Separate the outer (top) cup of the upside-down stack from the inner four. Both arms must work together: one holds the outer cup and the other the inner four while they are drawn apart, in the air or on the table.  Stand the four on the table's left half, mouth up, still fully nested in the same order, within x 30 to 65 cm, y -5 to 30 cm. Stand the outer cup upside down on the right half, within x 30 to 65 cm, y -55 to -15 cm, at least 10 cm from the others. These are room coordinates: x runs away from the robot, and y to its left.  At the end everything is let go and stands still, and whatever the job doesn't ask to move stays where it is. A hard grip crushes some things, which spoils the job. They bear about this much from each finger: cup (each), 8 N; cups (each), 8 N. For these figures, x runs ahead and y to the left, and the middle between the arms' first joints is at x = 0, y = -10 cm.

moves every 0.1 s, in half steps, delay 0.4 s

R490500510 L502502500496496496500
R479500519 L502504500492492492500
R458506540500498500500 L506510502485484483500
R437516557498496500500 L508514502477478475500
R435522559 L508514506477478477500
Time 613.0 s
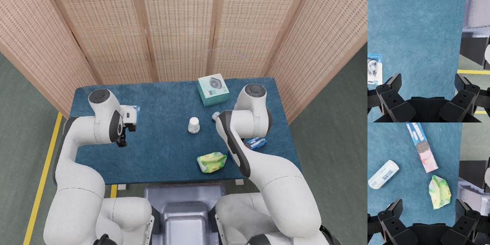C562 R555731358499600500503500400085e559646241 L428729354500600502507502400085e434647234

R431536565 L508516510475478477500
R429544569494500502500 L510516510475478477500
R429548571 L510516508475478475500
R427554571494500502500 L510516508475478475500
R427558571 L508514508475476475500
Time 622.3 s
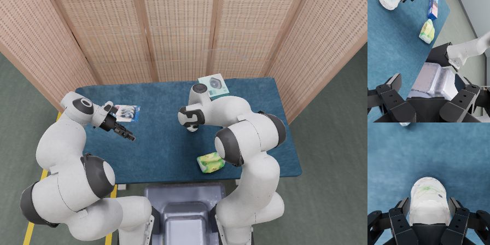C562 R509784404487599499511501401064e548651316 L436738356576559473537426444085e425639278

R490394423497496558500 L573526518473478471500
R486400419499496558500 L579526518473478471500
R486412419499498558500 L585524518473480471500
R486422419499498558500 L585526518473480471500
R486440421501500560500 L585528518473480471500
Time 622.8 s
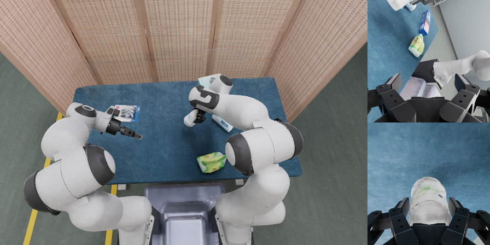C562 R509766400453588496509500400064e553645306 L446742358589540480531413462085e424641286

R488452425503500562500 L583530520473478471500
R487464427503500562500 L583530520473478473500
R487468431505502562500 L583532520473478473500
R485468437505504562500 L581530522475480473500
R485470445505504560500 L573528522479482475500
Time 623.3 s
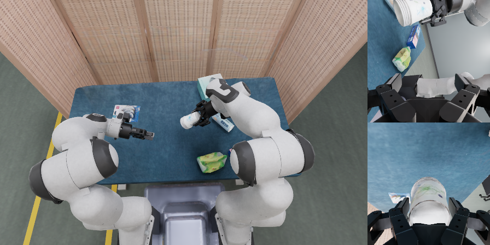C562 R507756389426567493508498400064e556642299 L462745360597521489518404480085e425642292

R486474461506504550500 L555524519483486481500
R485474471508504546500 L547520516489490485500
R485474479508506544500 L539514518490492490500
R487472483508506542500 L537510518494494490500
R489472487508506538500 L533510516494496492500
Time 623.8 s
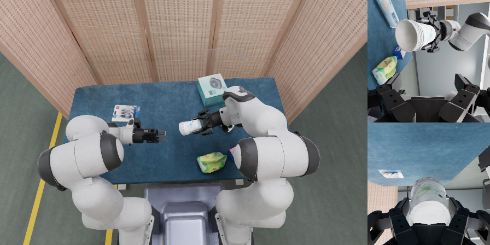C562 R506755378409540492507496400064e559643300 L476749362600506500506400495085e427644299

R492472492510506537500 L529510515496498494500
R492470496510508537500 L527512515
R494470496510508539500 L525512515
R494470498510508539500 L525512515
R496470502510510535500 L523512515
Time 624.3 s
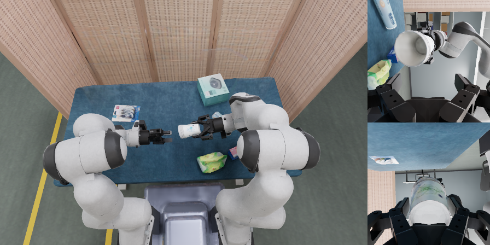C562 R505755374403523491508495400064e562645306 L482750363600501503501400499085e428645302

R496470508510510533500 L521512515
R495468512511510527500 L515512515
R497468514511508521500 L511512515
R497466516511508517500 L509512514
R497464518513508515500 L509512514
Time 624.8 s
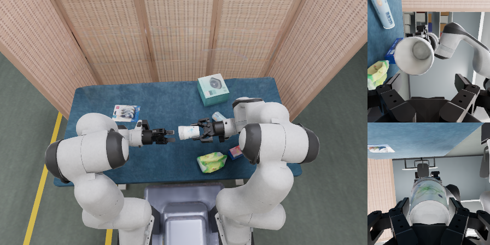C562 R504755371401509492508494400064e565648312 L485750363600500503500400499085e429645303

R497464518513508515500 L509512514
R497466516513508515500 L507512512
R499472512512508511500 L504510510
R500482506508506506500 L500506510
R498490502 L498502510
